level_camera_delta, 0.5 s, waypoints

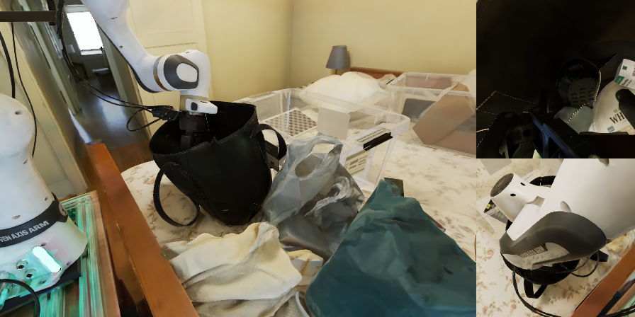R -169 396 639, -13 92 -37, 6 38 92, 73. Camera 545, -2 51 86, 100 4 0

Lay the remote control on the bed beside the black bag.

R489571479500500500501
